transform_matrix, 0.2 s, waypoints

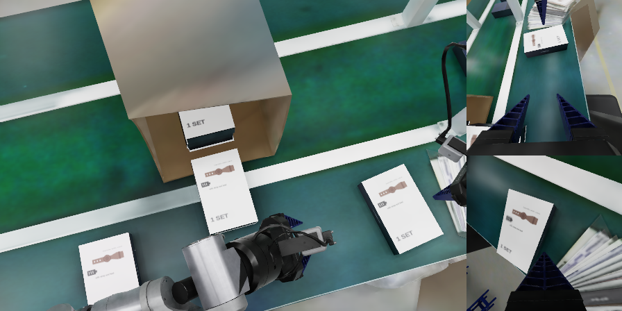R 263 -505 48, 4 42 -91, 50 -79 -34, 0. L 246 -185 97, 13 -70 -70, -99 -4 -14, 59. Camera 183 -20 984, 29 -8 -95, -25 -97 0
right matrix: 0.862 0.505 0.040 0.263 0.445 -0.794 0.415 -0.505 0.241 -0.340 -0.909 0.048; gripper: 0.000
left matrix: -0.070 -0.989 0.131 0.246 -0.709 -0.043 -0.704 -0.185 0.702 -0.142 -0.698 0.097; gripper: 0.059

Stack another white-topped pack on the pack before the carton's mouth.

right matrix: 0.863 0.504 0.037 0.259 0.445 -0.793 0.416 -0.492 0.239 -0.343 -0.909 0.027
left matrix: -0.066 -0.989 0.130 0.245 -0.708 -0.045 -0.704 -0.186 0.703 -0.139 -0.698 0.097; gripper: 0.060
